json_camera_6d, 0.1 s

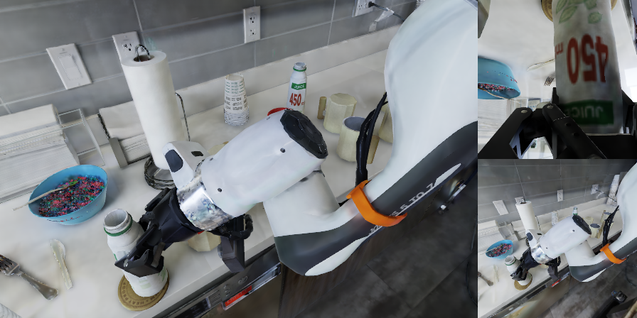R -181 145 441, -75 51 42, 0 64 -77, 57. Camera 521, -5 -76 -65
{"arm": {"position": [-0.181, 0.145, 0.441], "rotation": [0.660, 0.579, 0.479, 0.001, 0.637, -0.771], "gripper": 0.057}}

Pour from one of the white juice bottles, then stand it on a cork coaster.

{"arm": {"position": [-0.195, 0.154, 0.443], "rotation": [0.651, 0.578, 0.491, 0.018, 0.636, -0.772], "gripper": 0.018}}
